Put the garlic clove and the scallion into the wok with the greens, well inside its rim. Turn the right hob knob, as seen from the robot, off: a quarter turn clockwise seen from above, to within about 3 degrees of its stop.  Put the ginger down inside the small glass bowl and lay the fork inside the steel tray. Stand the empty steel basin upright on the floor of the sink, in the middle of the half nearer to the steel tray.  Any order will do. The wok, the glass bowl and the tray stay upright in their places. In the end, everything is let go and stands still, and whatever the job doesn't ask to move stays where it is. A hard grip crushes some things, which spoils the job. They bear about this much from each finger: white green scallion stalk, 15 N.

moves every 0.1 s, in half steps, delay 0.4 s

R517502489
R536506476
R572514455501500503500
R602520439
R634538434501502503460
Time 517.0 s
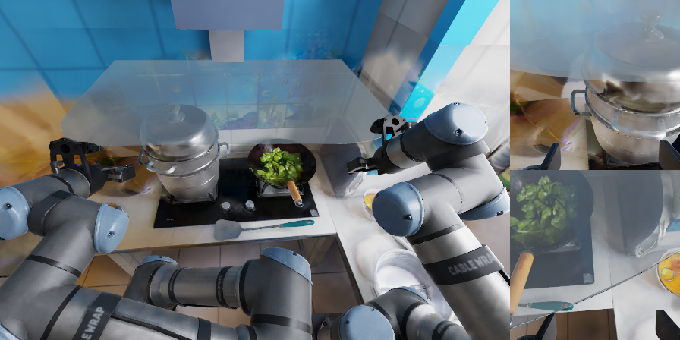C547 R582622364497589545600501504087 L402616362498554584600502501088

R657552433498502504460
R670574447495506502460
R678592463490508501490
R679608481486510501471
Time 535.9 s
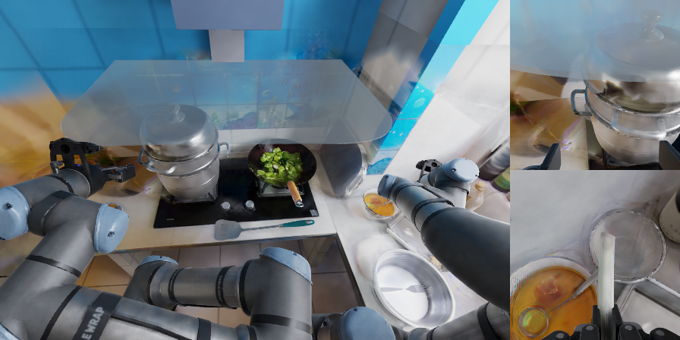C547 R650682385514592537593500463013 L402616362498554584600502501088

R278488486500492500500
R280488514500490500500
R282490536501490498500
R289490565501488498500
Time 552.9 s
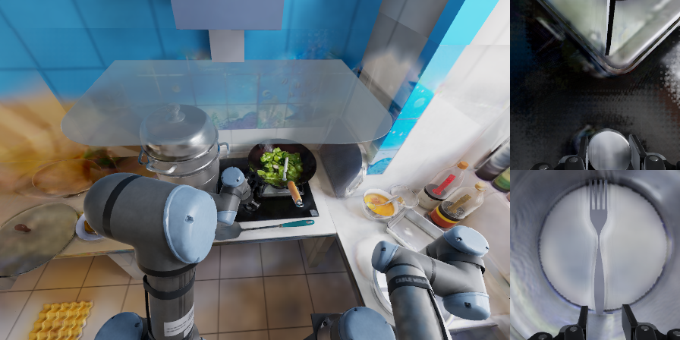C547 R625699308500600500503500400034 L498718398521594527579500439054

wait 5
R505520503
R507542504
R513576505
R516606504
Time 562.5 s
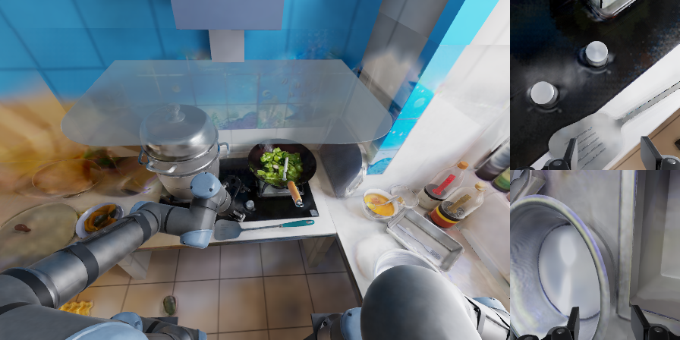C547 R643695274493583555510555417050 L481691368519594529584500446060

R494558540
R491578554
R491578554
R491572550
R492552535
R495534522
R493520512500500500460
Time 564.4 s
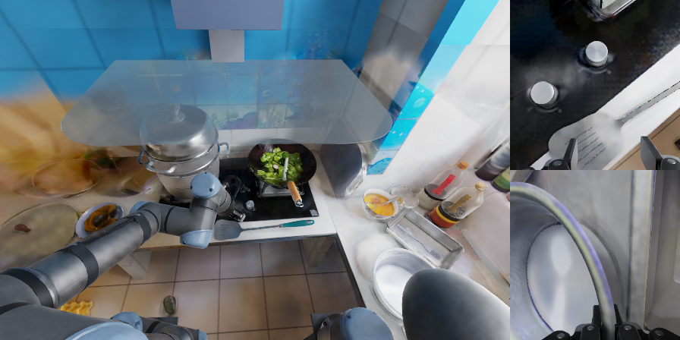C547 R641707283492583555510555417012 L481691368519594529584500446060

R503486499
R503490499
R503494499
R503494499
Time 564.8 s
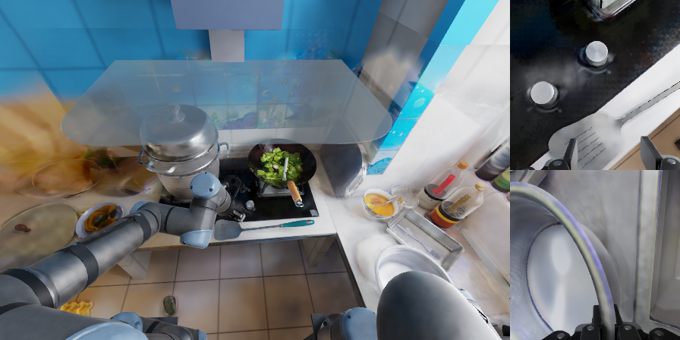C547 R641701283492583555510555417012 L481691368519594529584500446060

R503496499
hold
hold
hold
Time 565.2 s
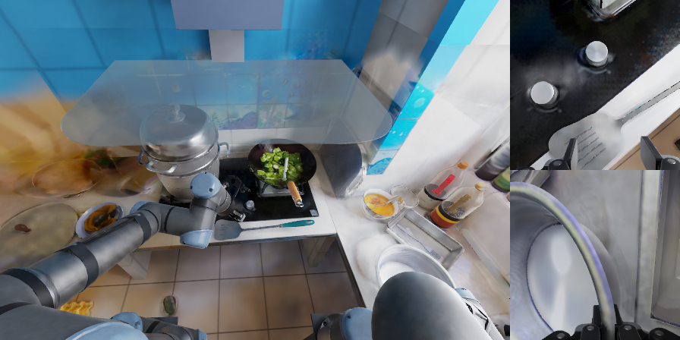C547 R641700283492583555510555417012 L481691368519594529584500446060

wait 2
R507502479500504500490
R513502459500510500490
R528500420498520499490
R539500387498528499490
R549498351498536499490
R556498326498540499490
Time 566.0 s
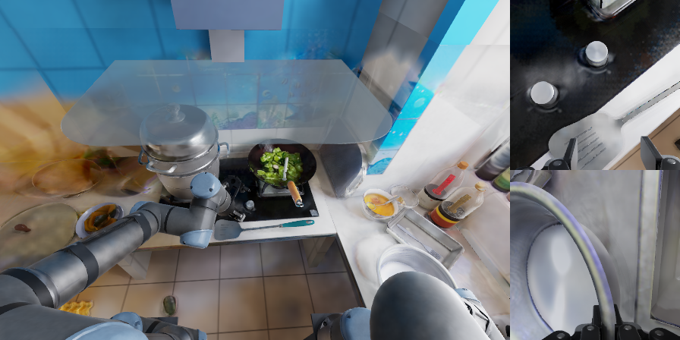C547 R642700281494583555509555417012 L481691368519594529584500446060

R562498308498544499490
R565498298500546500490
R566502292500548500490
R567504290499548502490
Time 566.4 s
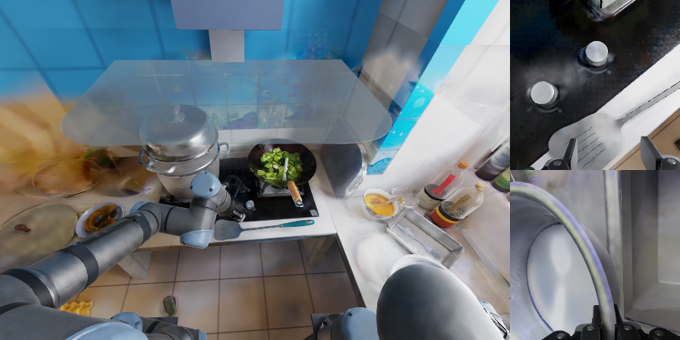C547 R647699268501584555500555416012 L481691368519594529584500446060

R563532297497546501490
R561558305497542501490
R552602335497532501490
R543640364496524503490
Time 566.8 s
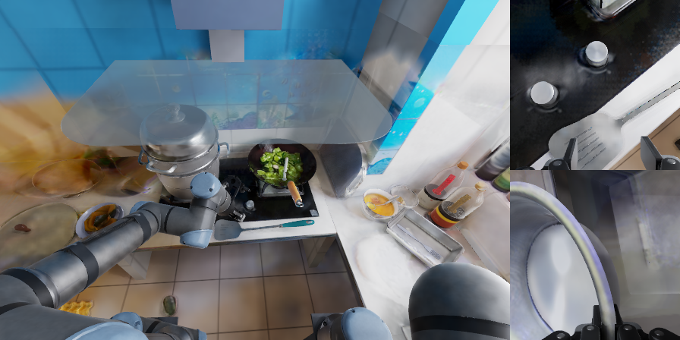C547 R657699241513584553482555418012 L481691368519594529584500446060

R532670395496514503490
R524690419496508503490
R517698439494502503490
R512700454494498503490
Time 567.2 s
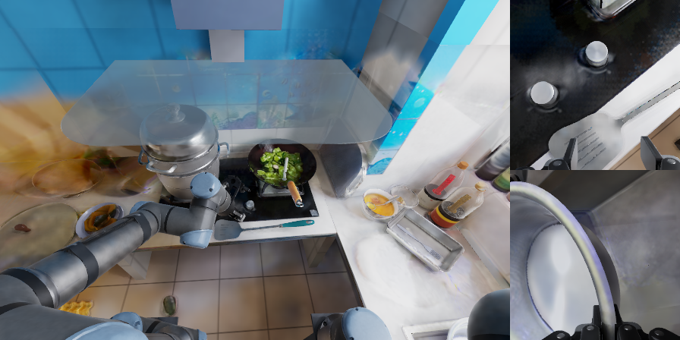C547 R663707222520584550471554421012 L481691368519594529584500446060

R508686465494496503490
R504672475496494503490
R501640482496494503490
R500614488
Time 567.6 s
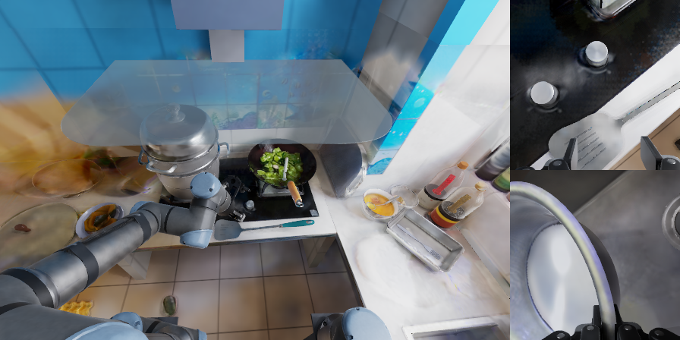C547 R666729212520585548468552421012 L481691368519594529584500446060

R499588493
R498572495
R499550497
R499532497
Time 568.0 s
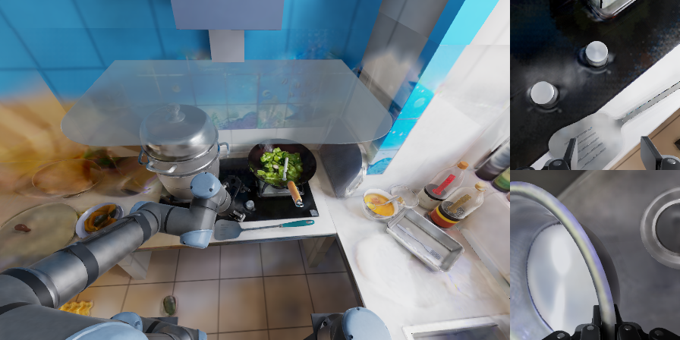C547 R667749209518586547469551420012 L481691368519594529584500446060

R498518499
R498510499
R498506499500500500532
R500504500500500500532
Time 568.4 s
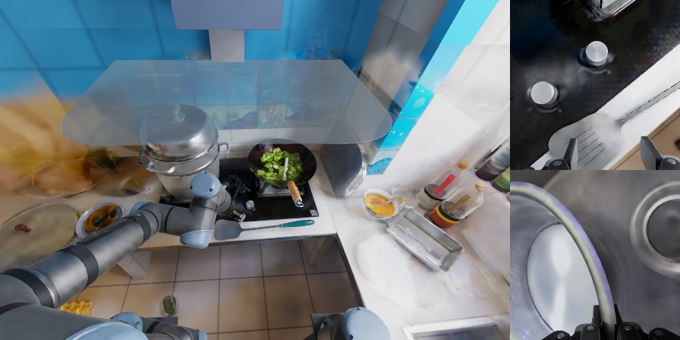C547 R667756209518587547469550419012 L481691368519594529584500446060

R500502500500500500532
R500502500500500500532
R499500502500500500525
R499500502500500500509
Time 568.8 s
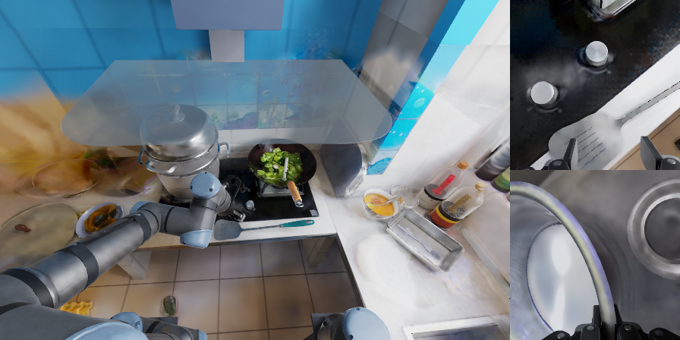C547 R667758209518587547469550419015 L481691368519594529584500446060

hold
hold
R494484490494500503500
R490466481488500505500
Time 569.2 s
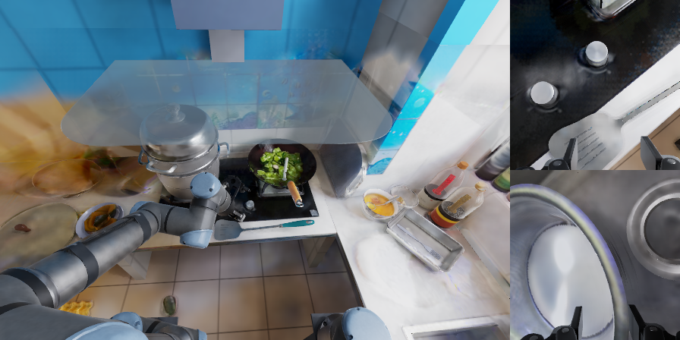C547 R667758209518587547469550419044 L481691368519594529584500446060

R487430474480500507500
R484398475470500509500
R481364492463502509500
R483338511458502511500
R482326538460502510500
R482322558462500511500
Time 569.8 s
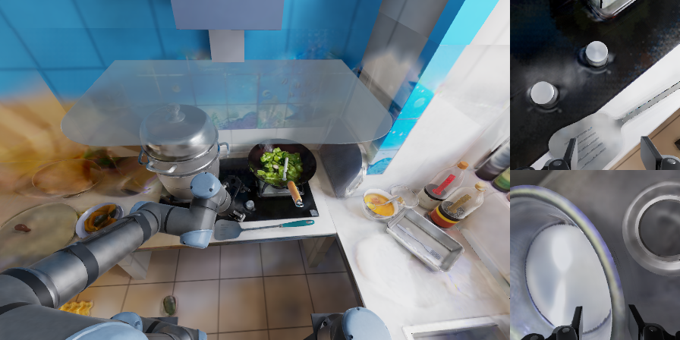C547 R666753206516589542468545416043 L481691368519594529584500446060

R480338574471500511500
R481354581478500511500
R482382575485500510500
R485406565489500508500
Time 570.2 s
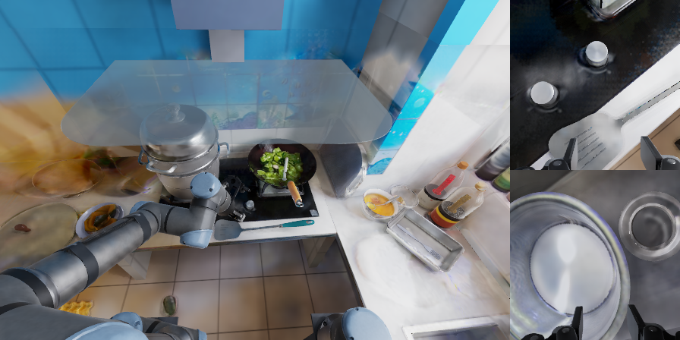C547 R664733208512596526466529410043 L481691368519594529584500446060

R489438544494500506500
R494462528
R496480516
R498490508
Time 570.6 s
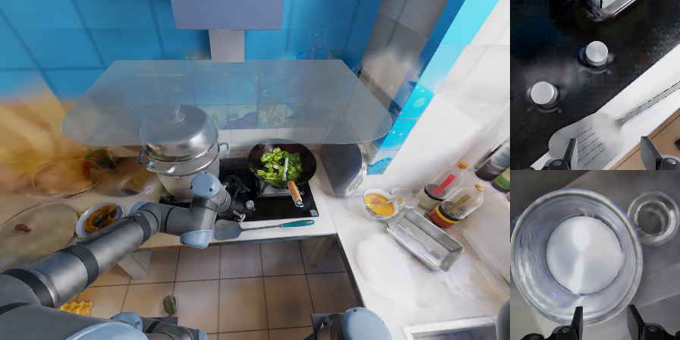C547 R662716218507598517465519408043 L481691368519594529584500446060

R500494504
hold
hold
hold
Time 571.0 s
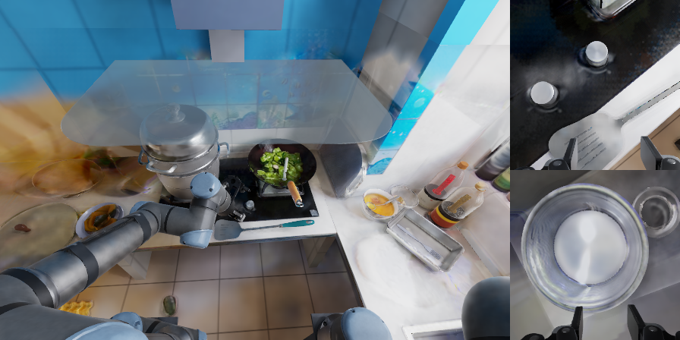C547 R661712221506598517465517408043 L481691368519594529584500446060

hold
hold
hold
hold
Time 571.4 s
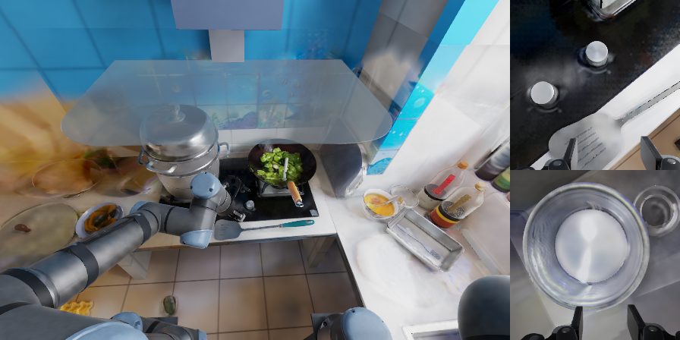C547 R661712221506598516465517408043 L481691368519594529584500446060

hold
hold
hold
hold
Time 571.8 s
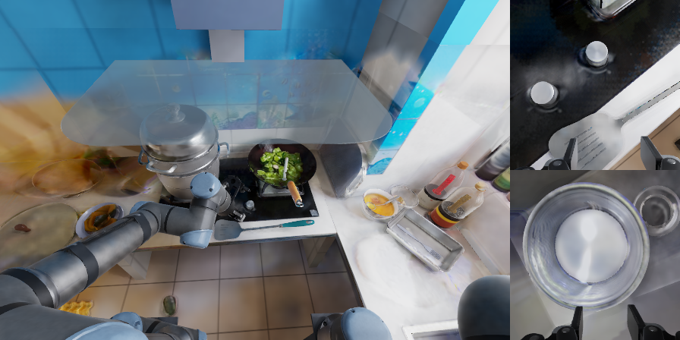C547 R661712221506598516465517408043 L481691368519594529584500446060

hold
hold
hold
hold
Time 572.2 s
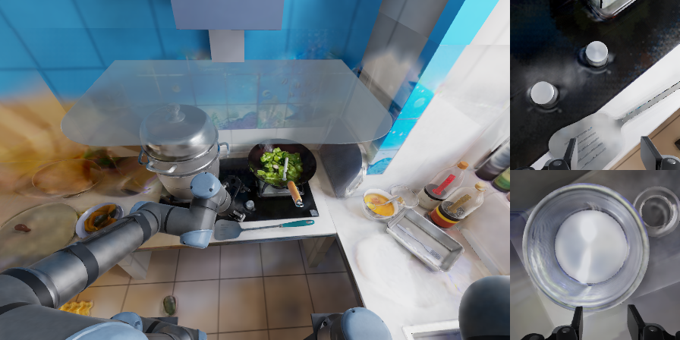C547 R661712221506598516465517408043 L481691368519594529584500446060

done
